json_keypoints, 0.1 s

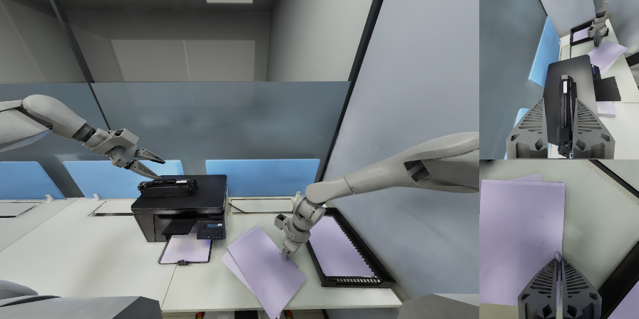R 239 -193 17, 7 5 -100, 62 -79 1, 9. L 392 381 403, 41 -49 -77, -90 -9 -42, 73. Base. Camera -120 25 714, 89 0 -46, 0 -100 0
{"right": {"points": [230.2, -199.6, 136.7, 230.1, -182.0, 17.1, 248.0, -204.9, 17.2]}, "left": {"points": [342.9, 439.7, 496.0, 350.2, 377.0, 383.7, 434.4, 385.8, 423.1]}, "base": [0.0, 0.0, 0.000]}

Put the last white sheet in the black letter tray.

{"right": {"points": [229.7, -200.8, 146.0, 232.2, -187.2, 26.4, 244.5, -202.9, 26.5]}, "left": {"points": [342.9, 439.6, 496.1, 350.2, 377.0, 383.8, 434.3, 385.8, 423.1]}, "base": [-0.1, -0.1, 0.000]}
